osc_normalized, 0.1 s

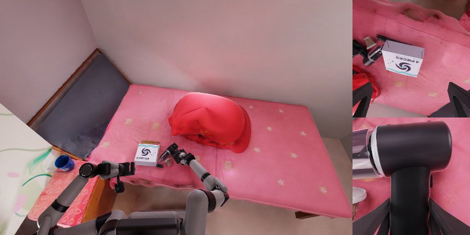R 508 -107 23, 44 37 -82, 64 -77 0, 41. L 299 184 296, 30 -15 -94, -4 98 -17, 89. Camera -41 -69 1214, 62 -3 -79, -3 -100 2

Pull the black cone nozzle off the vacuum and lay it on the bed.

[0.000, 0.000, 0.000, 0.000, 0.001, 0.005, 1.00, 0.015, -0.005, -0.023, -0.104, -0.004, 0.047, -0.01]
